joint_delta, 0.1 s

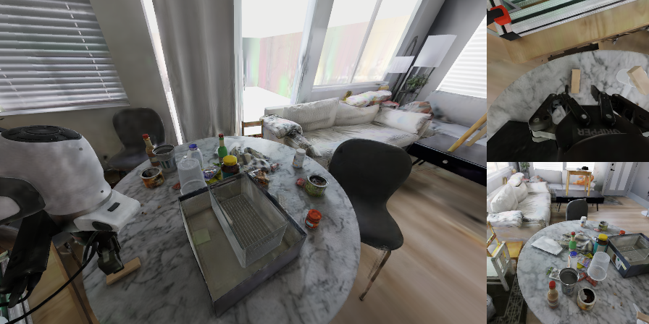R joints -18 -15 -1 -172 1 151 -5, 261 -94 67, -12 4 -99, 28 96 1, 53. Camera 294 -463 504, 68 46 -58, 57 -82 1

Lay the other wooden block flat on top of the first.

R497521500513487499520499
